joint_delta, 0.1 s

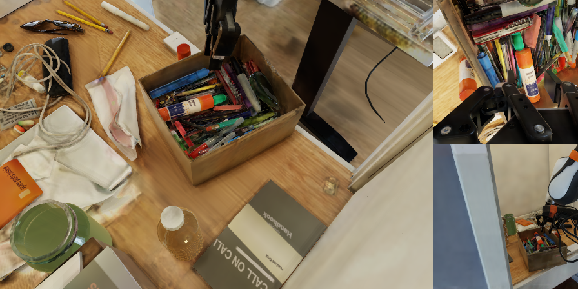R joints -6 13 12 -133 -1 163 37, 598 78 149, 30 10 -95, 47 85 23, 39. Camera 835 373 572, -28 -34 -89, -77 64 0

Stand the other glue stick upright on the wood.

R596497409479311544621499
